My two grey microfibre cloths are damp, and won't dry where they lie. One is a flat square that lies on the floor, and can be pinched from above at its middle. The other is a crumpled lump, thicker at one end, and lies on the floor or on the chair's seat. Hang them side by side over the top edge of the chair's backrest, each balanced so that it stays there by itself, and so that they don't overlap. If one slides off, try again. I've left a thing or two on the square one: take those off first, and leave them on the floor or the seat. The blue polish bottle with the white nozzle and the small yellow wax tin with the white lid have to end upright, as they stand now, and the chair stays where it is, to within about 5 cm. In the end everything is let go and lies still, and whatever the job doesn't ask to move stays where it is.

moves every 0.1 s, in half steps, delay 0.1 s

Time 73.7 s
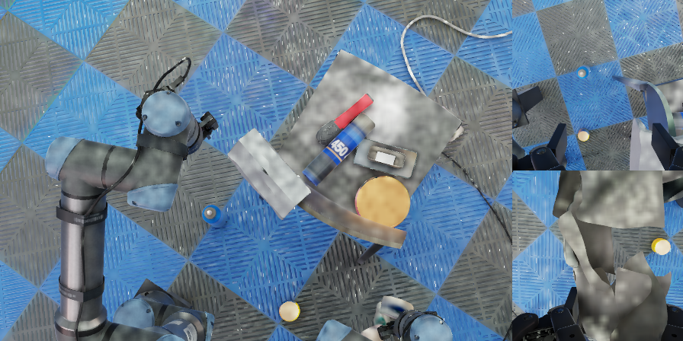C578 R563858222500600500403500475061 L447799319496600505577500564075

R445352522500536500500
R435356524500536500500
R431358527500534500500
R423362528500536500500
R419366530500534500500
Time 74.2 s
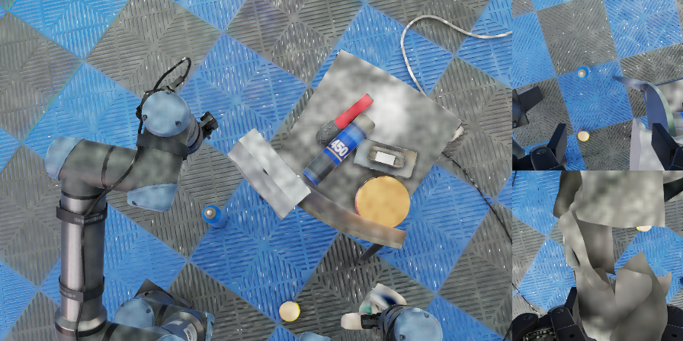C578 R551828226500600500400500501061 L447799319496600505577500564075

R422372539500536500500
R425376549500536500500
R451404571500528500500
R473432584500518500500
R504470600500508500500
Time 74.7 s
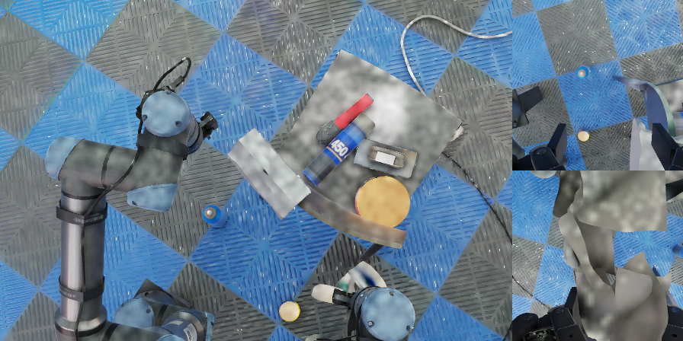C578 R534800236500600500404500528061 L447799319496600505577500564075

R517486602
R529502603
R532504602
R526506586
R523506571
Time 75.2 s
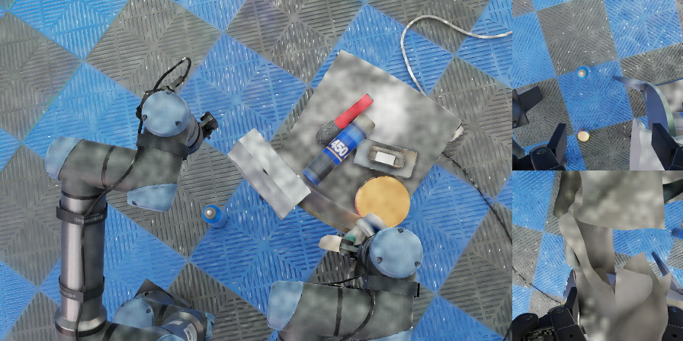C578 R538796258500600500405500531061 L447799319496600505577500564075

R512502538
R507500518
hold
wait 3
R503512512
R507524525
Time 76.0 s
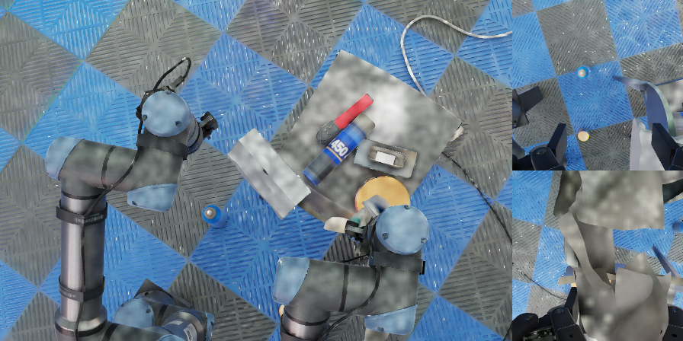C578 R541797267500600500405500531061 L447799319496600505577500564075

R511534535
R511536535
R508534526
R504530515
R502526507
